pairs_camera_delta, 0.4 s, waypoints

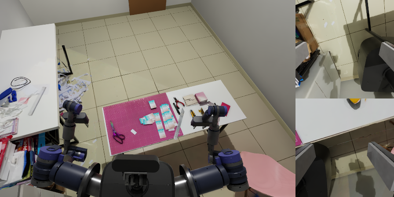R 397 226 1373, 1 49 87, 100 -1 0, 64. L -516 211 1367, -2 56 83, 100 1 1, 90. Camera 1381, 0 -55 -83

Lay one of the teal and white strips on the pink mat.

R: position x=-117 y=-16 z=+14 rotation rx=+12.8 ry=-5.0 rz=-4.3 grip=-1 | L: position x=+1 y=+2 z=+0 rotation rx=-0.1 ry=+0.0 rz=+0.1
